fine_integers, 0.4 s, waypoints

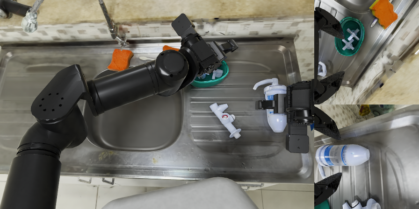R 471 -309 39, 32 -8 -94, 4 100 -7, 92. L 607 -120 120, 47 -32 -82, 38 -77 51, 92. Camera 145 -8 852, 38 11 -92, 4 -99 -10
47119,-30891,3922,408,28116,-1091,9240,60695,-11958,11969,25364,7053,5296,9168

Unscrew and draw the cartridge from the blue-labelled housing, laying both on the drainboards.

47274,-31200,2400,406,28166,-1117,5234,60696,-11953,11965,25373,7041,5279,9221
